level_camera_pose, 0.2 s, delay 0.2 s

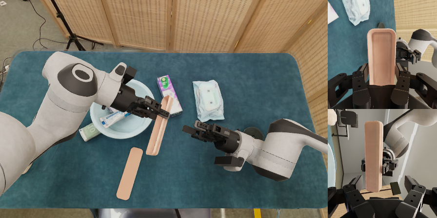R 92 621 184, -91 -33 25, 31 -94 -11, 76. L -6 613 217, 82 52 -23, 50 -85 -14, 48. Camera 862, 1 93 36, 100 -1 0
R523655296409467525531406489076 L499653304582552477550415486048

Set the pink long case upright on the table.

R534655292401508513491400498076 L497665291558580484577440479008
